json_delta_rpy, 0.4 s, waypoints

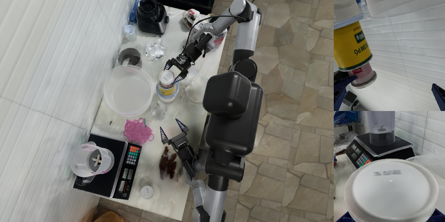R 340 -173 285, 49 85 -21, 87 -50 0, 68. L 270 56 208, 71 -70 0, 68 69 25, 103. Camera 215 270 1460, 7 -22 -97, -97 -26 -1

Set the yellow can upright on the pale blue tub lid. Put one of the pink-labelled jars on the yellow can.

{"right": {"position": {"x": 0.1, "y": -0.2, "z": -0.1}, "grip": 0.26}, "left": {"position": {"x": -26.7, "y": 122.7, "z": 1.3}, "rotation": {"roll": 14.0, "pitch": -6.7, "yaw": 12.5}, "grip": 1.00}}
